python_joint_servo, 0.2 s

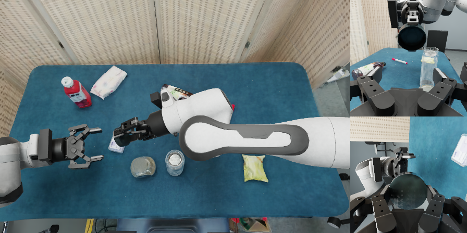R joints -57 68 85 -143 -7 162 -34, 387 148 252, -19 89 -41, 6 -41 -91, 59. L joints 2 15 34 -145 -69 81 118, 376 237 201, 21 -97 -11, -98 -22 0, 85. Camera 187 -13 879, 39 1 -92, 2 -100 0
right.servo_j([-1.002, 1.188, 1.485, -2.502, -0.116, 2.830, -0.598])
right.gripper.move(0.059)
left.servo_j([0.039, 0.270, 0.589, -2.538, -1.210, 1.409, 2.064])
left.gripper.move(0.085)

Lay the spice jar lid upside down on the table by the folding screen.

right.servo_j([-1.002, 1.421, 1.445, -2.448, -0.112, 2.780, -0.725])
right.gripper.move(0.019)
left.servo_j([0.034, 0.171, 0.592, -2.533, -1.228, 1.388, 1.953])
